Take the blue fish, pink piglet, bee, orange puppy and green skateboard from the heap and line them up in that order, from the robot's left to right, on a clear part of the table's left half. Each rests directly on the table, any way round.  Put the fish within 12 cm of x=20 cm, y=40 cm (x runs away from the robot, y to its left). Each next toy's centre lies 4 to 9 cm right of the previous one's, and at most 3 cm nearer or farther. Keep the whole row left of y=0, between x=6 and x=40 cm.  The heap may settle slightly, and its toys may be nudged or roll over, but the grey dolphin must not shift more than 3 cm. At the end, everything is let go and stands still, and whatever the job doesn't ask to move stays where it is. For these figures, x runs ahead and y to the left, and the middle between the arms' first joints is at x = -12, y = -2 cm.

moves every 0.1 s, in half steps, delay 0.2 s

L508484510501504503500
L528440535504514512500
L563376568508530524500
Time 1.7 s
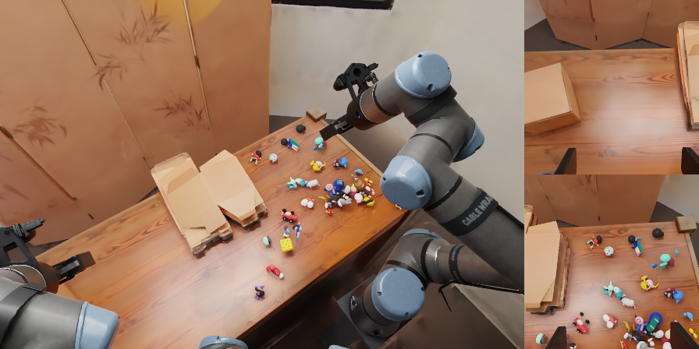C556 R547652386475588542585499553087 L402654294475589539584499555087

L610306598512546536500
L599328586513540532500
L640288594517550540500
L609342564513536528500
L645308566519546534500
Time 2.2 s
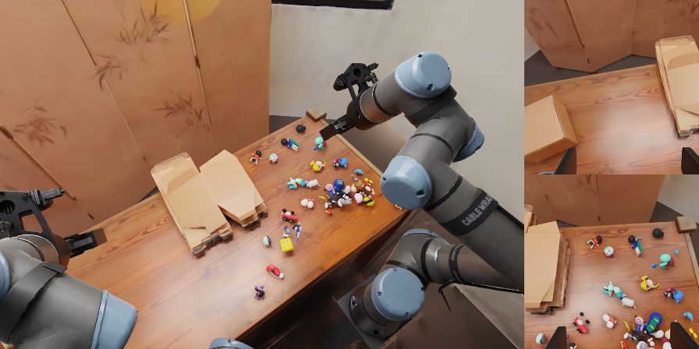C556 R547652386475588542585499553087 L412636303471584546591508542087

L671292557522550536500
L643330541519540529500
L648334530520540528500
L621368517517532521500
L587404509512522515500
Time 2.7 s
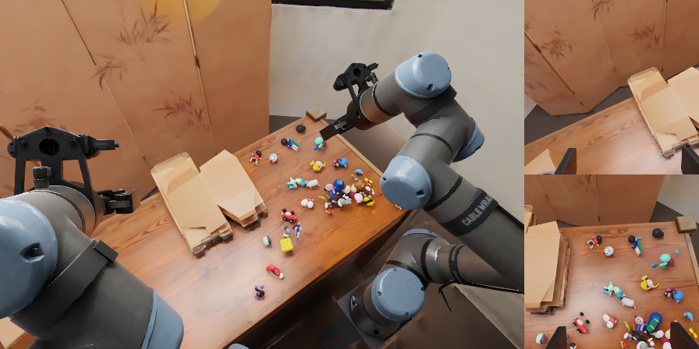C556 R547652386475588542585499553087 L433608313470574561595521521087

L557438504508514510500
L532466502504508505500
L514484500
L506492502
L503496499
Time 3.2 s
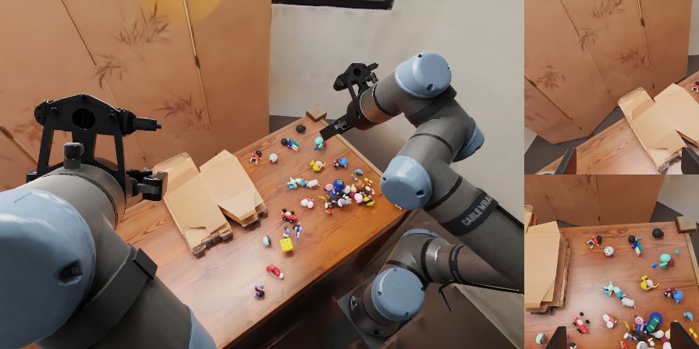C556 R547652386475588542585499553087 L446595315472568568596527512087

hold
hold
R498506506499498497500
R498522525498496492500
R498546551495492485500
R501578587492486476500
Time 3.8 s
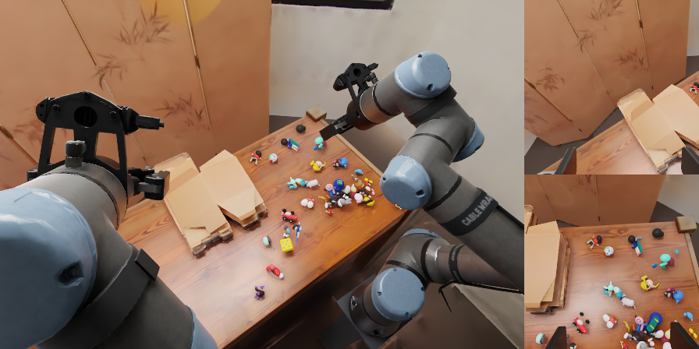C556 R547652387476588541585499553087 L447594315473568568596527511087

R509614618487480468500
R525652645481476464500
R548690665476470460500
R545656632479476470500
R567680635475474472500
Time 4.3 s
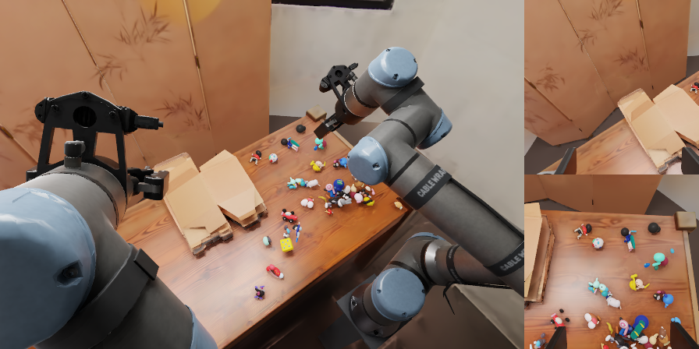C556 R547666400485592535580490560087 L446594315473568568596527511087

R591702631471472474500
R578664604477478480500
R601690602473476483500
R616704593471474486500
R596664570476480489500
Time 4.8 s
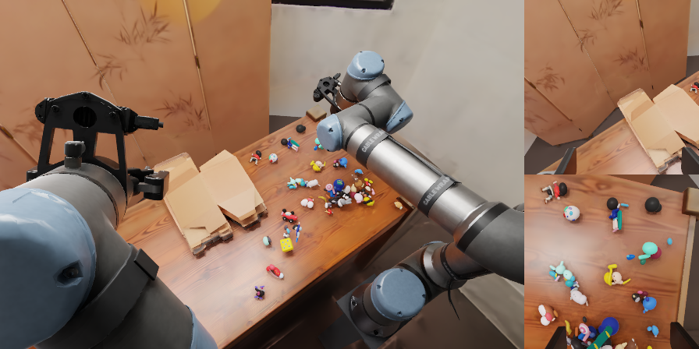C556 R557693420496598521569488572087 L446594315473568568596527511087

R608676561474478492500
R608670547474480495500
R605662537478482497500
R588632526481484500500
R561590516488490500500
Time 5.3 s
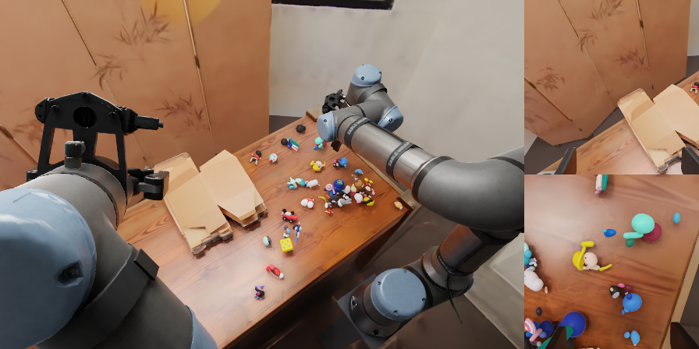C556 R573720431500600507559494580087 L446594315472568568596527511087

R537554510493494500500
R518528505
R509512504
R503504502
hold
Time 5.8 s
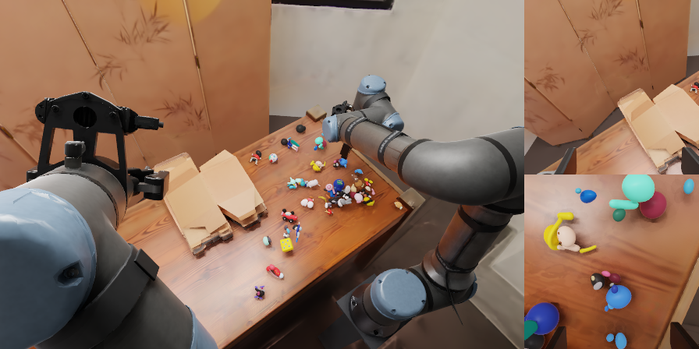C556 R582734433500600501555500584087 L446594315473568568596527511087

hold
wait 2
R502512501500500500460
R502524501500500500460
R502536501500500500460
R503544499
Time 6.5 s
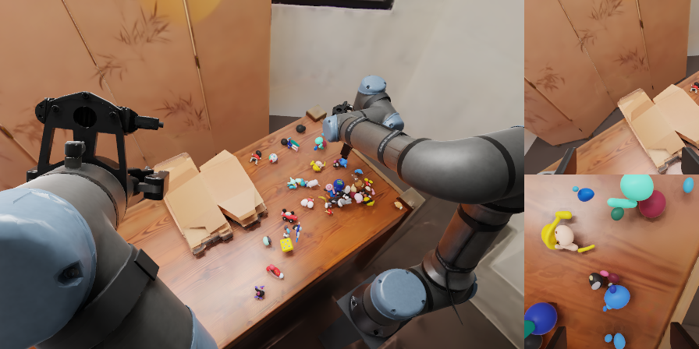C556 R582734434500600501555500584087 L446594315472568568596527511087

R503548499500500500465
R504550498500500500481
R504548498
R502538497
R502528497
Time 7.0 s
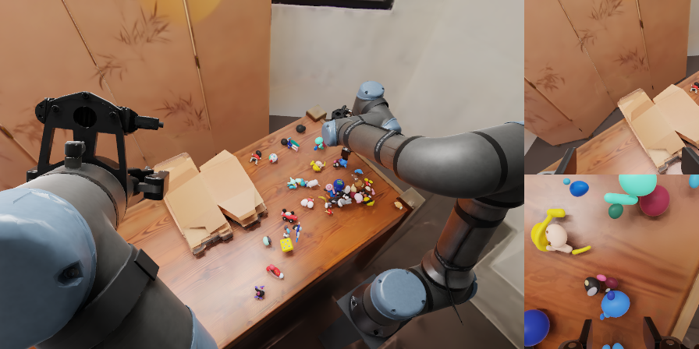C556 R583740434500600501555499584046 L446594315472568568596527511087

R499530497
R499536497
R499542497
R499546497
R501542496
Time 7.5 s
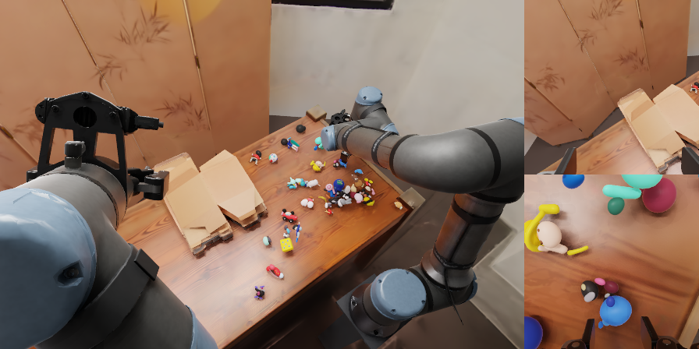C556 R583745434500600501555499584043 L446594315472568568596527511087

R501536496
R501528496
R499520497498500499460
R499512497498500499460
R499508497498500499460
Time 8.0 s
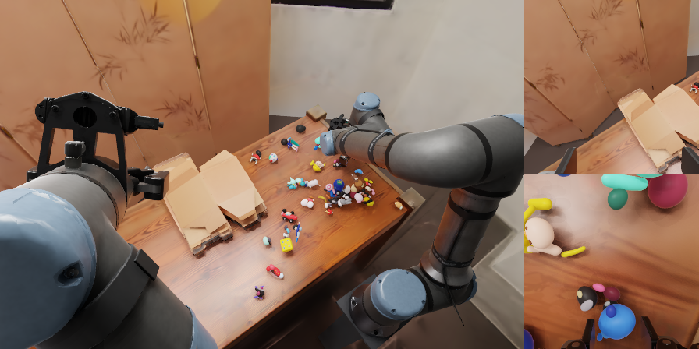C556 R583751434500600501555499584043 L446594315472568568596527511087

R499504497
R501502498500500500465
R501502498500500500475
R501490498500500500475
R501478498500500500475
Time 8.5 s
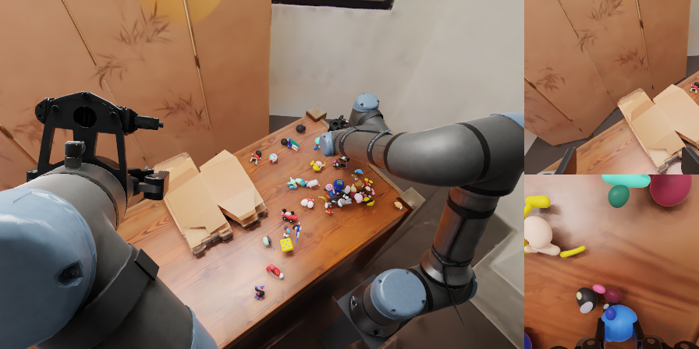C556 R583752434500600501555500584025 L446594315472568568596527511087

R501436498
R500396500
R499362502
R499342502
R500332500
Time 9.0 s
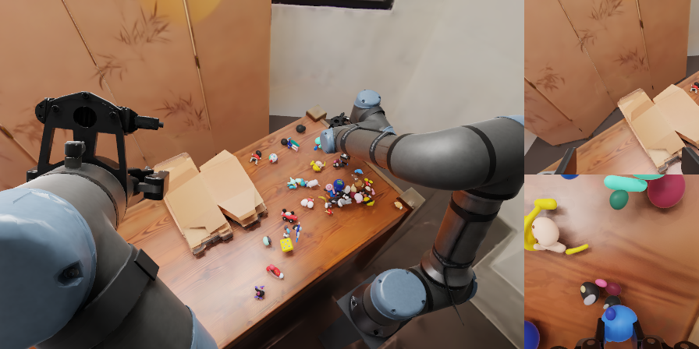C556 R583746434500600500555500584025 L446594315472568568596527511087

R500326500
R500324500
R500324500
R500322500
R501322498
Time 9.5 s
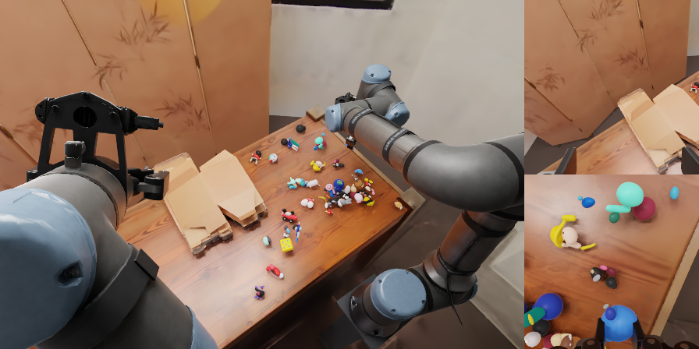C556 R583722434500600500555500584025 L446594315472568568596527511087

R501364498
R501406498
R501446498
R501470498
R500486500
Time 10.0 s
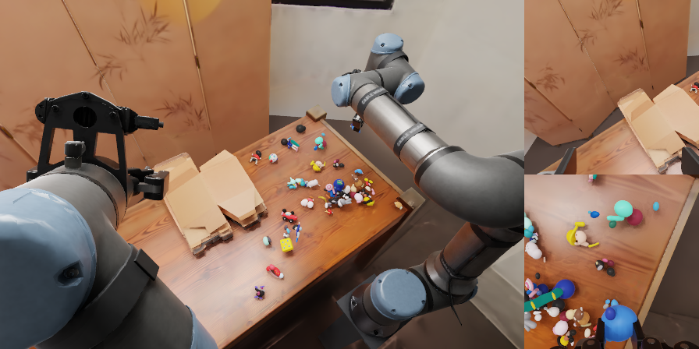C556 R583700434500600500555500584025 L446594315472568568596527511087

hold
R500506500
R500510500
R500510500
R500510500
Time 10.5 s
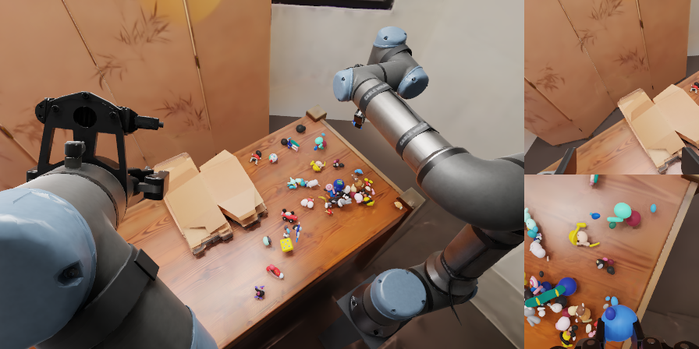C556 R583696434500600501555500584025 L446594315472568568596527511087

R500508500
R500506500
hold
hold
hold
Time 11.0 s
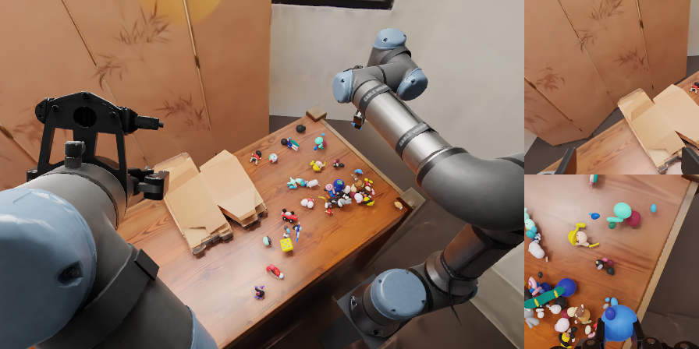C556 R583697434500600501555499584025 L446594315472568568596527511087

R492498502
R466502504500494500490
R427510510500490500490
R374518513500482500490
R319528513500474500490
R264538506500468500490
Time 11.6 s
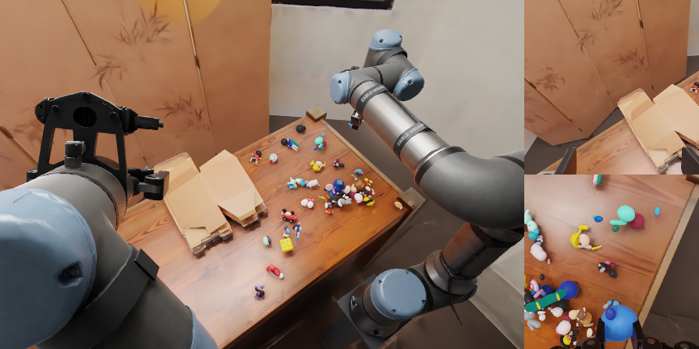C556 R579698434500600500553500585025 L446594315472568568596527511087

R213548489500460500490
R266538486502468501490
R233544462502464501490
R304532467502474501490
R256542439500468500490
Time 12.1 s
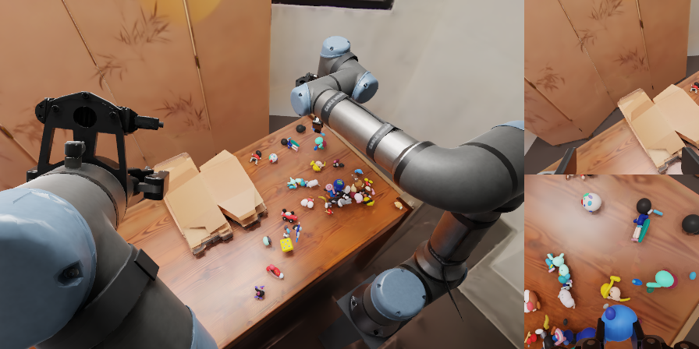C556 R546704434500600500539500592025 L446594315473568568596527511087

R210554403500460500490
R256544412500466500490
R214556371500458500490
R288540397500470500490
R249552350502462501490
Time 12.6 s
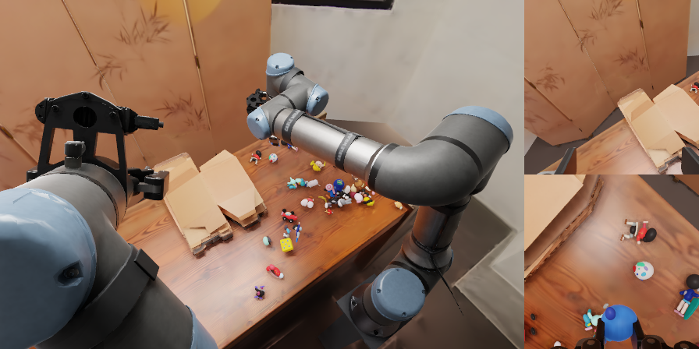C556 R509711425500600500522500598025 L446594315473568568596527511087

R310540381502472501490
R267552326501464503490
R323540361500472500490
R285554300500462500490
R337540341500472500490
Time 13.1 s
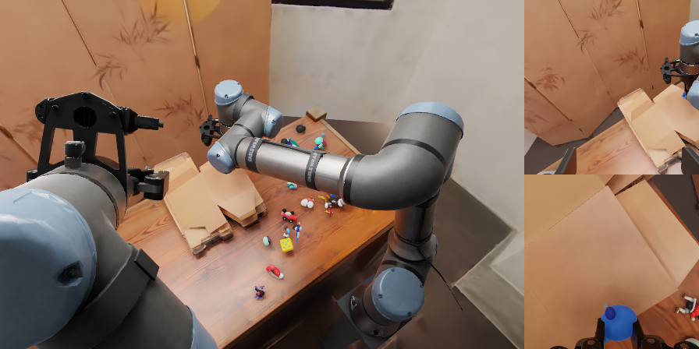C556 R475719405500600500505500600025 L446594315472568568596527511087

R306554278500462500490
R354540326499472502490
R332554264499464502490
R376540314499472502490
R359552255500466500490
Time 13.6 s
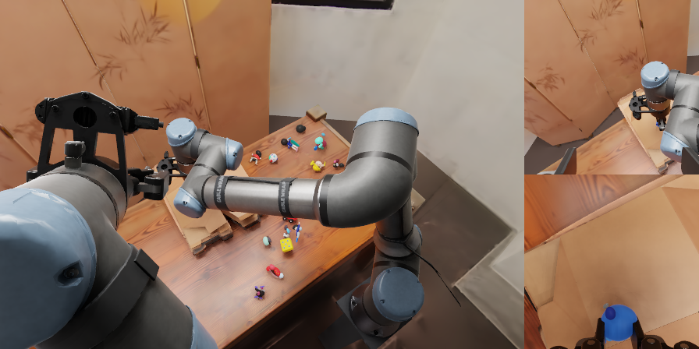C556 R448726378500600500487500599025 L446594315472568568596527511087

R398540309500474500490
R388550255502468501490
R418538311502476501490
R417548262502470501490
R421554229500466500490
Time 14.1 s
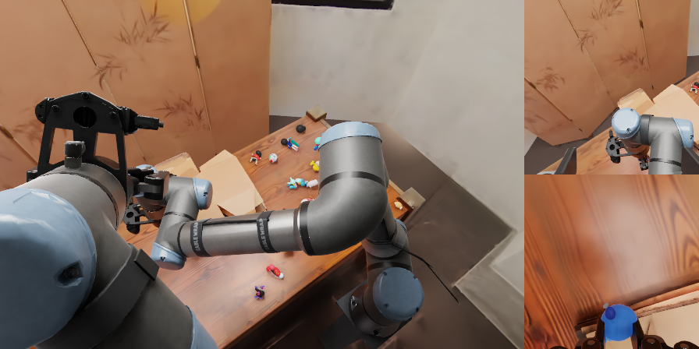C556 R429734345500600500472500596025 L446594315473568568596527511087

R440544277499472502490
R451548258499470502490
R463546261499470502490
R474546266500472500490
R482540290500476500490
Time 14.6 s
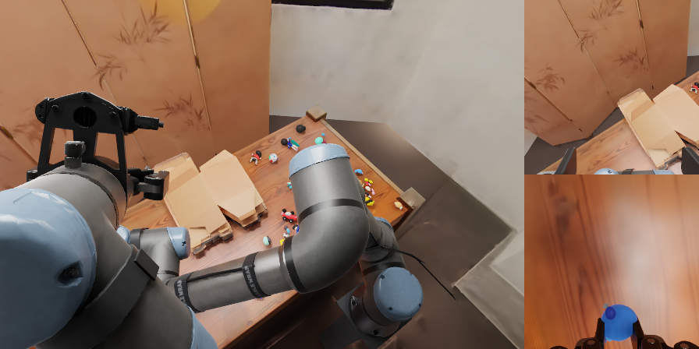C556 R418741310500600500457500590025 L446594315472568568596527511087

R491530339500482500490
R496518392500488500490
R498510437499492502490
R497504467
R497500483
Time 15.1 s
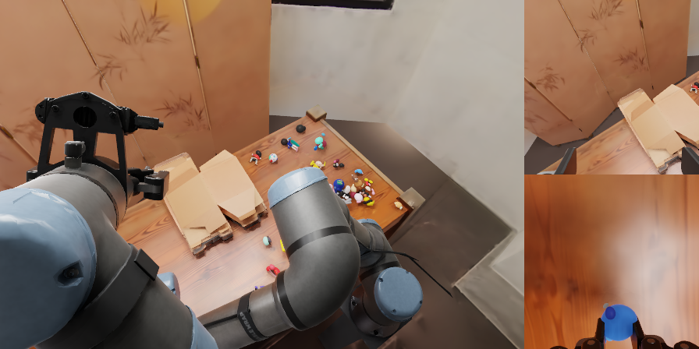C556 R416747282500600500447500585025 L446594315472568568596527511087

R498500492
R501500496
hold
hold
hold
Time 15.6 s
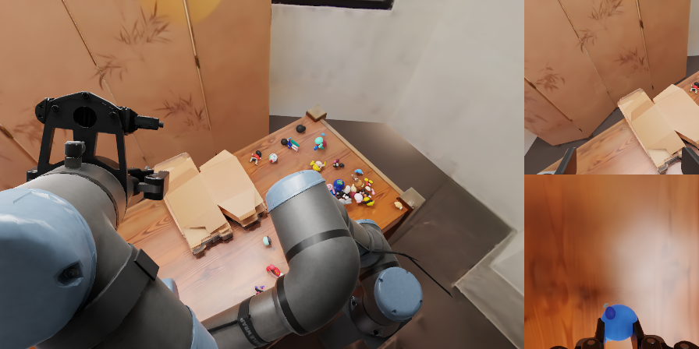C556 R416747279499600500446500584025 L446594315472568568596527511087

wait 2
R500510500
R500522500
R499534502
R500544500
R500548500
R500540500
R500534500
